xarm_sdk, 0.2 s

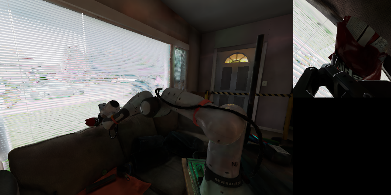R 833 -479 500, 70 -40 -59, 2 84 -55, 78. Camera 231 461 894, 15 -97 -17, -99 -15 -1
arm.set_servo_cartesian([832.8, -479.3, 500.3, -137.2, 36.4, -152.5])
arm.set_gripper_position(757)

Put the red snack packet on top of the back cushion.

arm.set_servo_cartesian([837.3, -484.3, 493.3, -137.0, 36.8, -152.7])
arm.set_gripper_position(754)
